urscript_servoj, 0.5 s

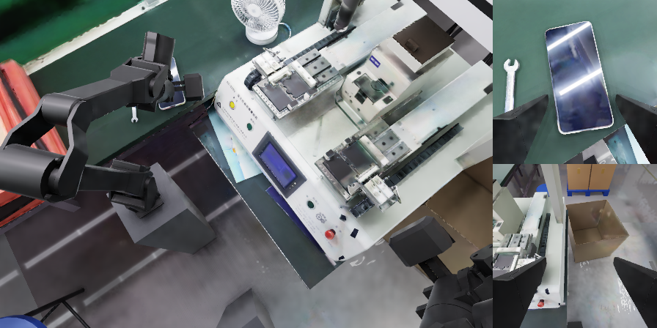R joints -1 71 73 -44 0 0, 354 -219 354, 75 -2 -66, -2 -100 0, 86. L joints 41 77 31 -17 -10 -18, 192 416 101, 23 42 -88, 87 -48 0, 84. Camera 112 -43 797, 18 25 -95, 82 -58 0
servoj([-0.0151, 1.2320, 1.2823, -0.7665, 0.0066, -0.0037]) # right
rq_move(1) # right
servoj([0.7183, 1.3356, 0.5333, -0.2952, -0.1702, -0.3060]) # left
rq_move(7) # left

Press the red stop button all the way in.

servoj([0.7154, 1.2454, 0.5954, -0.4470, -0.1690, -0.3122]) # left
rq_move(6) # left
